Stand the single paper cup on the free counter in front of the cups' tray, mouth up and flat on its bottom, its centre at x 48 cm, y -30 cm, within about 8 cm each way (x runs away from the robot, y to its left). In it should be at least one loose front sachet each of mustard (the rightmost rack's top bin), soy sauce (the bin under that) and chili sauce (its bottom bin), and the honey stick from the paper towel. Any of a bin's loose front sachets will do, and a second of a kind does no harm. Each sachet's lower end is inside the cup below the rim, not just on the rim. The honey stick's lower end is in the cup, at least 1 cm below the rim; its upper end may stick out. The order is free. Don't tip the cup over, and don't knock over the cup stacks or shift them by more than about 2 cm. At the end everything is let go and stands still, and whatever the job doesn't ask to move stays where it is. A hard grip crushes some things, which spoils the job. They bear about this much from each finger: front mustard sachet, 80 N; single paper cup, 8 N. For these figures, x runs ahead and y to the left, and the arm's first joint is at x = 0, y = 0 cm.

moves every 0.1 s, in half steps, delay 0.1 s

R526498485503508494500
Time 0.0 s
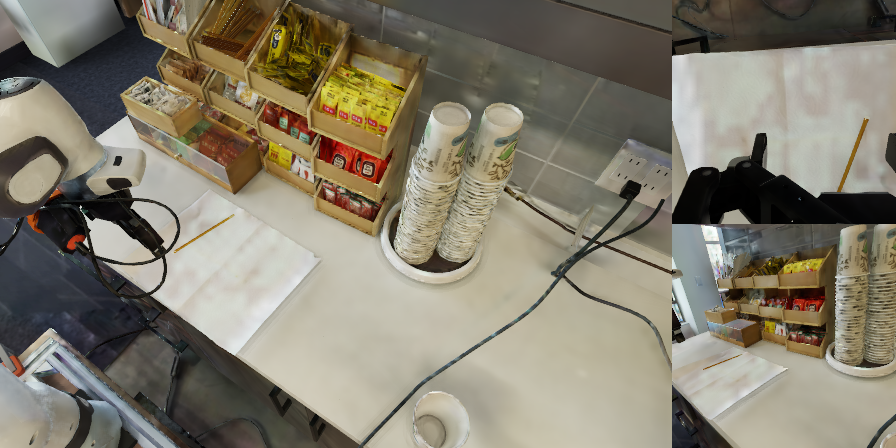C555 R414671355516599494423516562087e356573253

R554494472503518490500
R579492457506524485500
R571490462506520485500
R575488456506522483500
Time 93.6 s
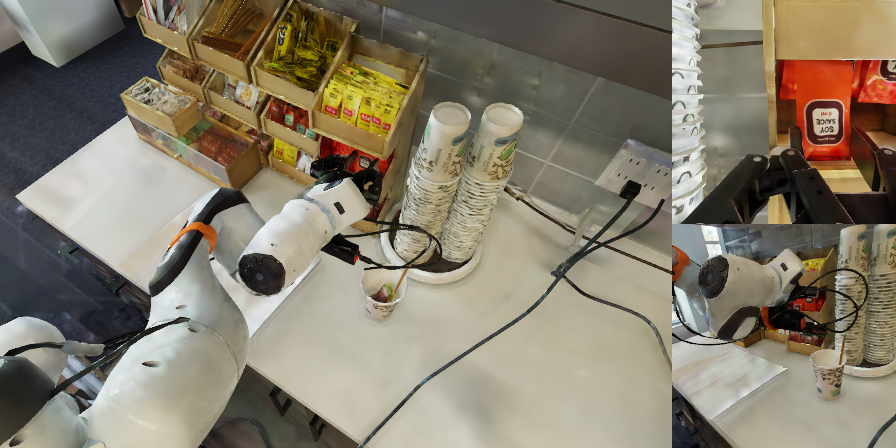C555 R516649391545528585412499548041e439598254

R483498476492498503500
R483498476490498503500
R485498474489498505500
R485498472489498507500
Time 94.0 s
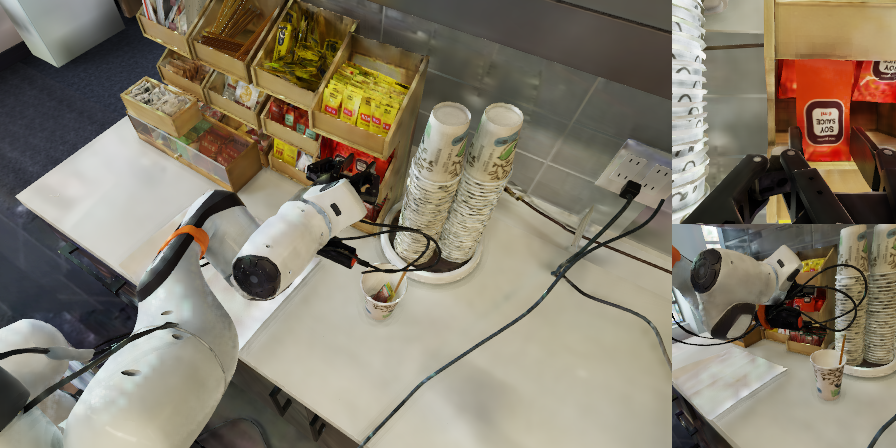C555 R515649388545530584412500547041e436595252

R487498476491500505500
R490498481493500505500
R491500487
R493502491
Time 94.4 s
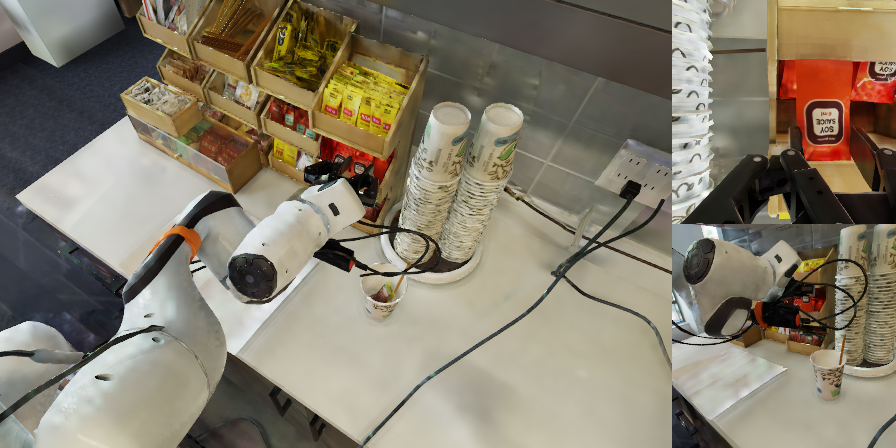C555 R514648386544533583412501547041e434593251

R495500491
R495500491
R497498492
R497500494
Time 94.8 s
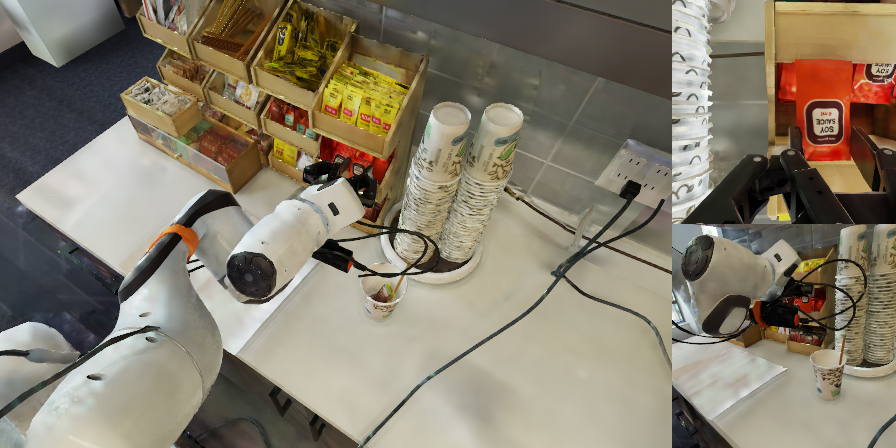C555 R513648386544535583412499547041e433592250

hold
hold
hold
hold
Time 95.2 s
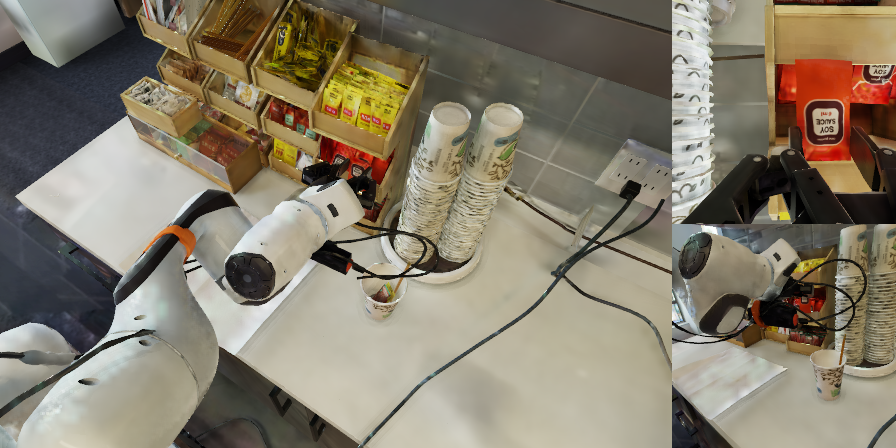C555 R513648385544535583412499547041e432592250

hold
hold
hold
hold
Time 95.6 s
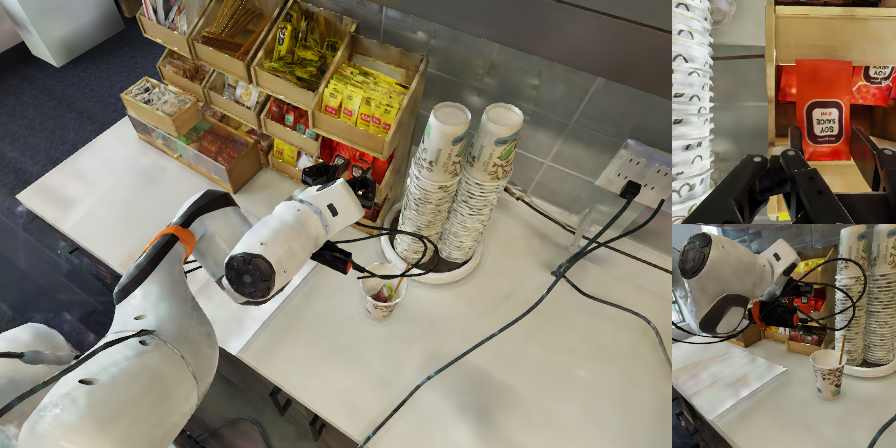C555 R513648385544535583411500547041e431591250

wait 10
R513504473496514504500
R524510446491526507500
R524510444489526507500
R524514426483534508500
R526518414481540510500
